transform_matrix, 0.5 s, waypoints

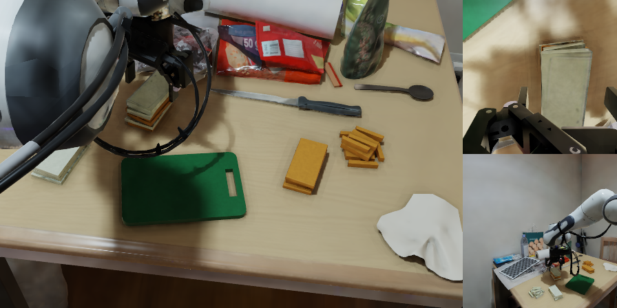R 751 -61 57, 0 1 -100, 39 92 0, 82. Camera 22 -199 743, 66 -1 -75, 7 -99 8
matrix: -0.919 0.395 -0.002 0.751 0.395 0.919 0.006 -0.061 0.004 0.004 -1.000 0.057; gripper: 0.082

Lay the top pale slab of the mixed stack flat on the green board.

matrix: -0.919 0.395 0.002 0.750 0.395 0.919 -0.002 -0.062 -0.002 -0.001 -1.000 0.057; gripper: 0.039
